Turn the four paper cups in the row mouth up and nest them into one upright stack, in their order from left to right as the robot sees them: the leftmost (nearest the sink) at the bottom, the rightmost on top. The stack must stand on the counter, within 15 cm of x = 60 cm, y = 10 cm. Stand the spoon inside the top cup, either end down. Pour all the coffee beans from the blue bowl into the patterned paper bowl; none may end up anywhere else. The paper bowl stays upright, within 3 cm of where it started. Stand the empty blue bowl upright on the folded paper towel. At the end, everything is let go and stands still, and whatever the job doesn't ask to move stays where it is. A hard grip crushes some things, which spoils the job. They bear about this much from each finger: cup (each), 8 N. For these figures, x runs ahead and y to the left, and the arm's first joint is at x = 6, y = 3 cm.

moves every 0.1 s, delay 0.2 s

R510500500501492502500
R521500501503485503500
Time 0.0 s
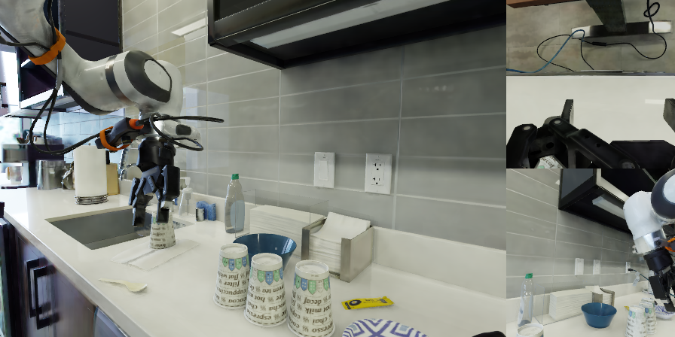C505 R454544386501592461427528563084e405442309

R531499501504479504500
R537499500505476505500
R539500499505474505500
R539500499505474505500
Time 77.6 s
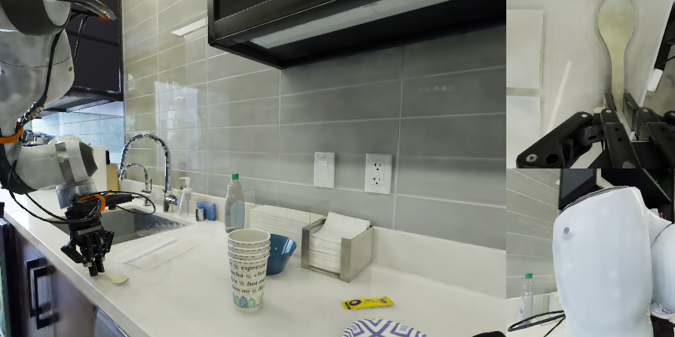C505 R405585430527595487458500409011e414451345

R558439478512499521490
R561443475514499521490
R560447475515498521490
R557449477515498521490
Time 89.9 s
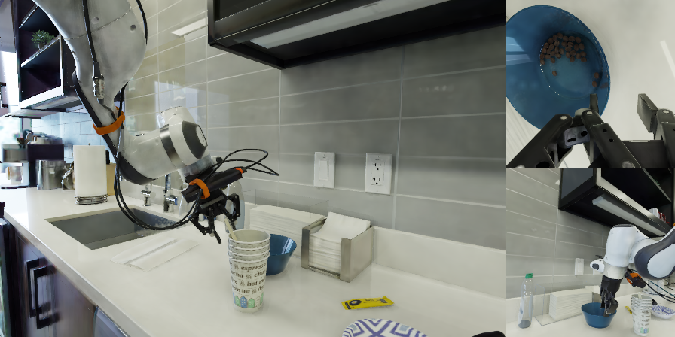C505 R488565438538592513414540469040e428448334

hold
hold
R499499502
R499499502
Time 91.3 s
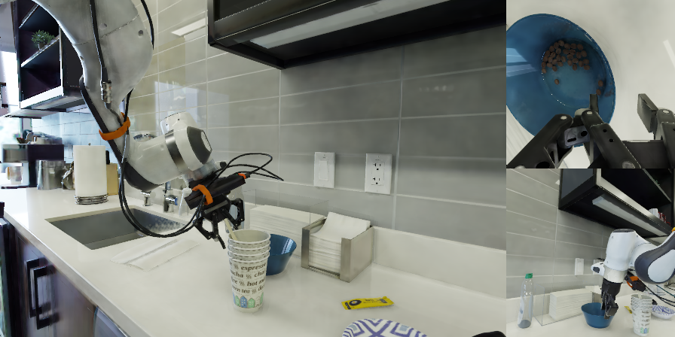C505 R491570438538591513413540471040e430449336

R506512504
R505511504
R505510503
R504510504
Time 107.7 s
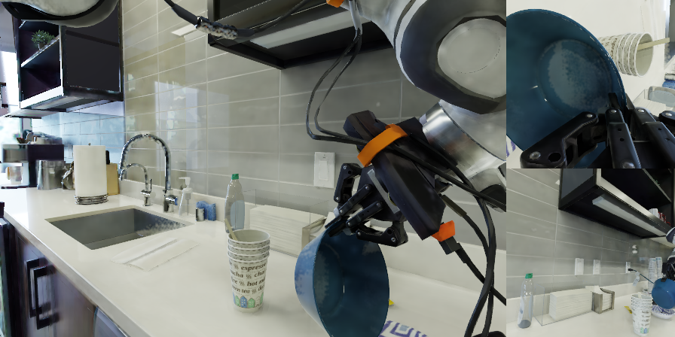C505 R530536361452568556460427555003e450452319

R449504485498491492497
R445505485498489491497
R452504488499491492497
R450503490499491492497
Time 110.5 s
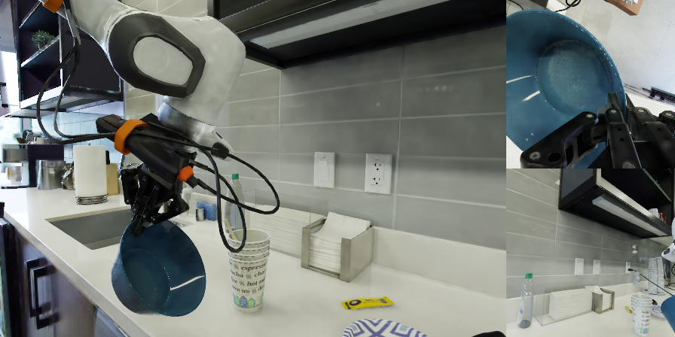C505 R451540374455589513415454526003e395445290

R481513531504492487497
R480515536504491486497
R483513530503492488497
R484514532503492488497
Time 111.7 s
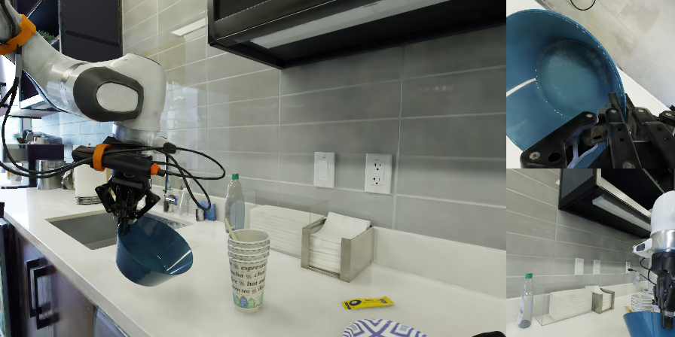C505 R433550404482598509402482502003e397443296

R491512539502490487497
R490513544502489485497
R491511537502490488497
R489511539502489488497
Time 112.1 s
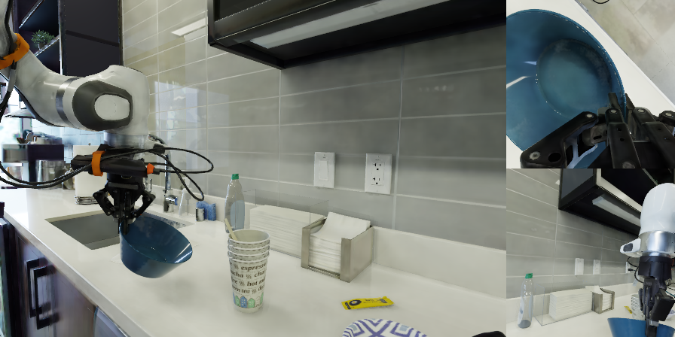C505 R429554416494599509400494493003e400442305

R490511541502489488497
R489512546502488487497
R490510539502490489497
R490511541502490489497
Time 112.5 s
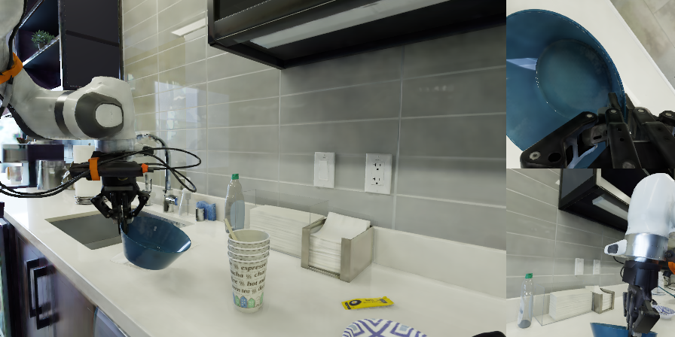C505 R424557425503600509401504485003e403442312

R491511543502489489497
R489512547502488488497
R490510541502490490497
R488511543503490490497
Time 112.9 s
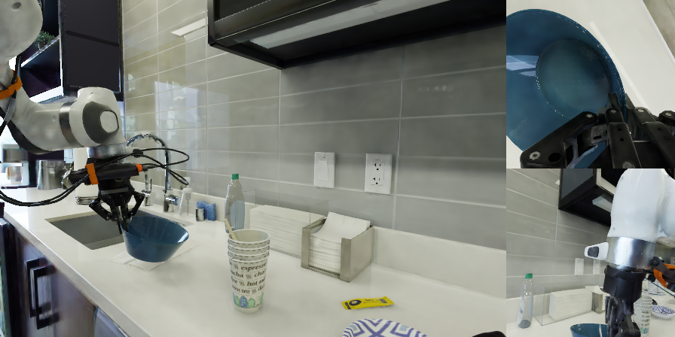C505 R420560437515598510405517475003e408443323

R487512545503489490497
R484512548502487489497
R484511540501489491497
R484513537500490491497
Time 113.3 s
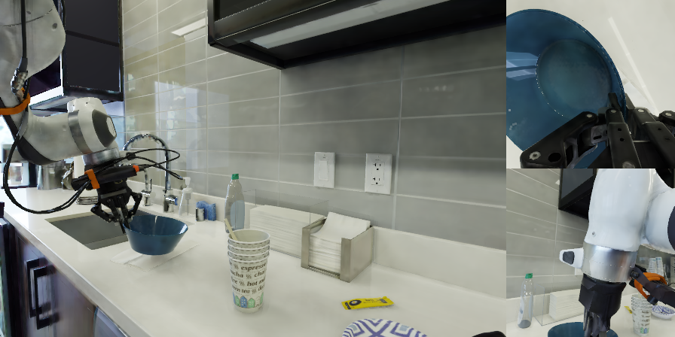C505 R416564448524596514409528468003e414446334

R487514533500491491497
R489513530500491491497
R491512526500492492497
R494510521500493493497
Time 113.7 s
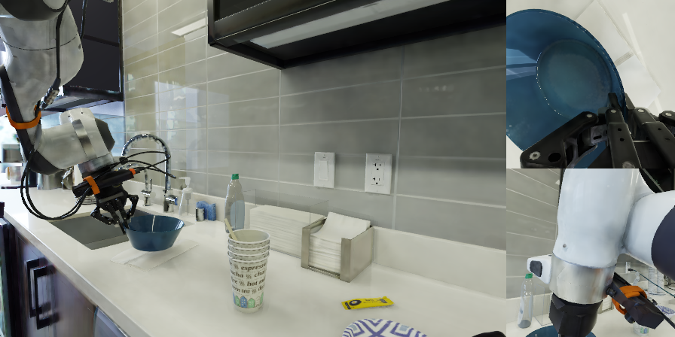C505 R412568458530594517414534462003e418450344

R497510515500495495497
R499509510500496496497
R500509506500496496497
R501508504500496496497
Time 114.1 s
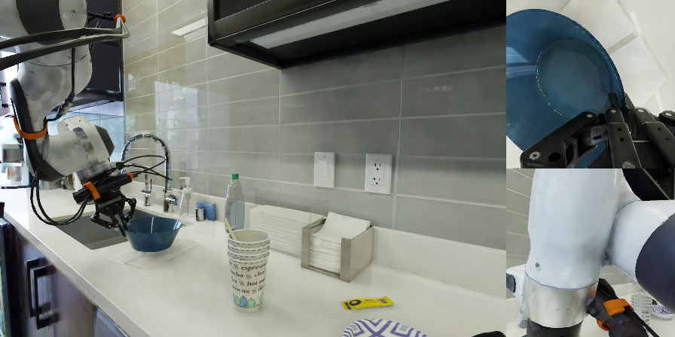C505 R410571462532593518416537459003e419454350

R500508503500496496497
R500508503500496496497
R500507503500496497497
R500504502500496497497
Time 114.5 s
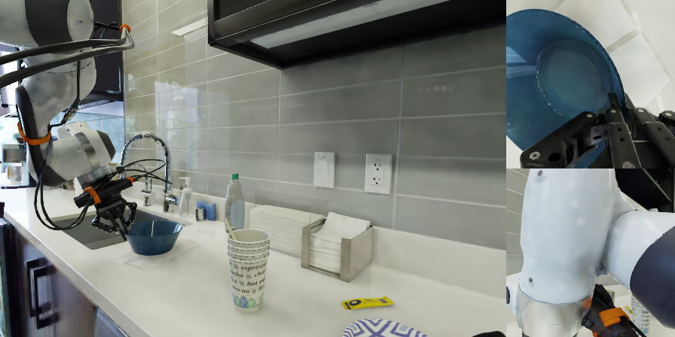C505 R410575463533593518417538459003e420455352

R500501502501496497497
R500501501500497497497
R499501501500497497497
R496491499500496497537
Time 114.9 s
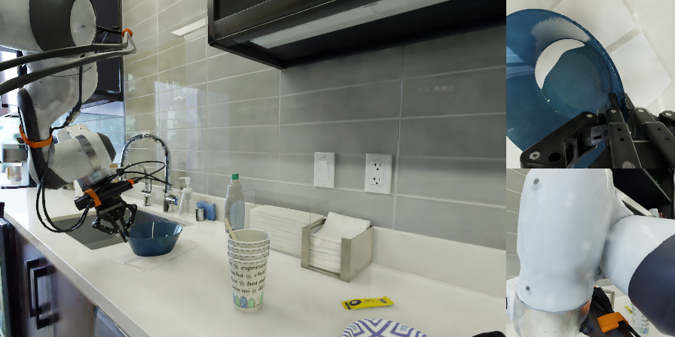C505 R410575463534593518417538459003e420456353

R492481496500497498537
R489462493500498498534
R487446489500498498525
R489433488499498499516
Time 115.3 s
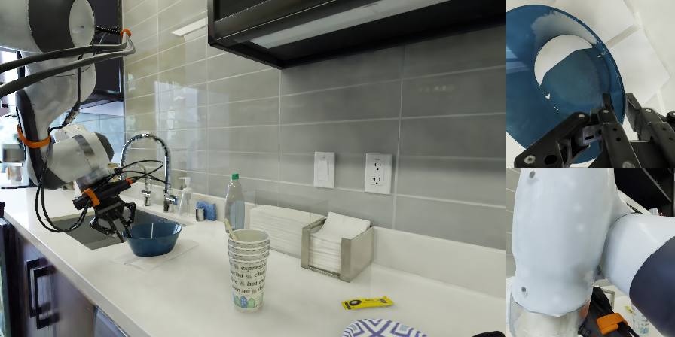C505 R408573464534592519418539458023e418455352

R494426487499498499508
R499445488499498499500
R502467488498497499500
R503488489498497499500
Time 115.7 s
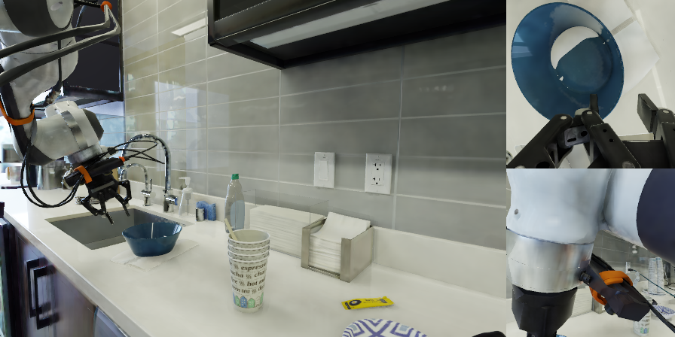C505 R404554464535592520418540459040e415451345

R502500490497497500500
R502503490497498501500
R502503490497498501500
R501502491
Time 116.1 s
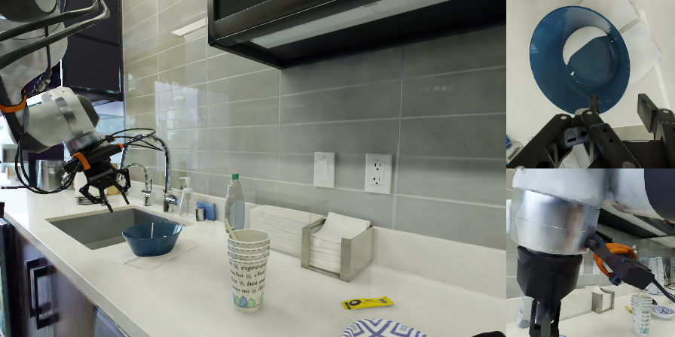C505 R405551463536591520419541458040e414449342

R500500494
R500498496
R500497497
R500497498
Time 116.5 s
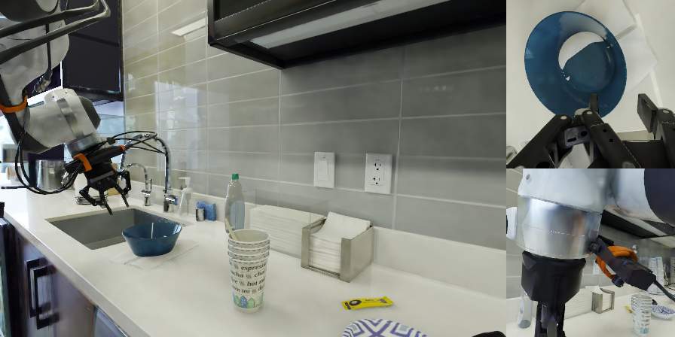C505 R405552462534592518419539456040e414449342

R500497499
hold
hold
hold
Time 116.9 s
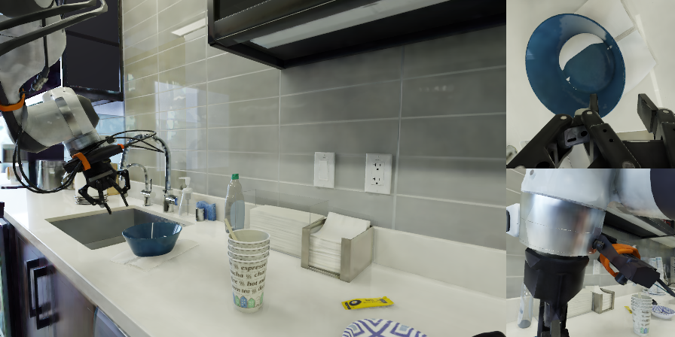C505 R405551461535592519419540456040e413449341

hold
hold
hold
hold
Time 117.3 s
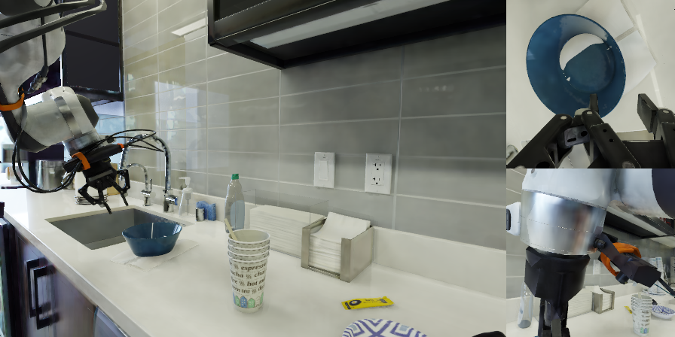C505 R405551461535592519419540456040e413448340

hold
hold
hold
hold
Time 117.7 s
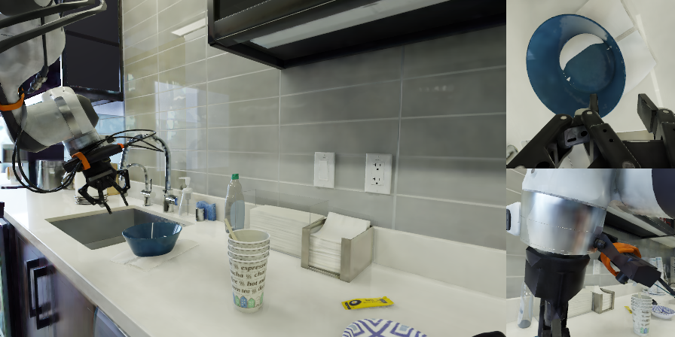C505 R405551461535592519419540456040e413448340

hold
hold
hold
hold
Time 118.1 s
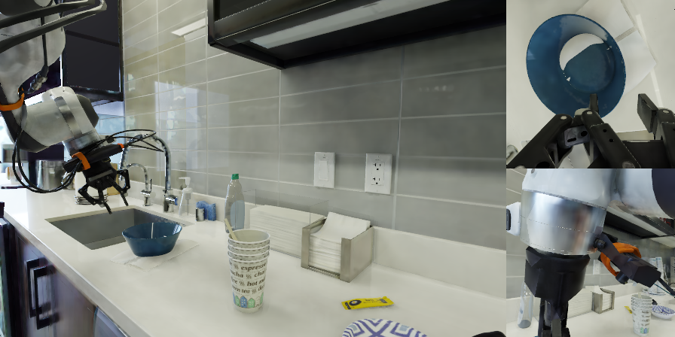C505 R405551461535592519419540456040e413448340

done
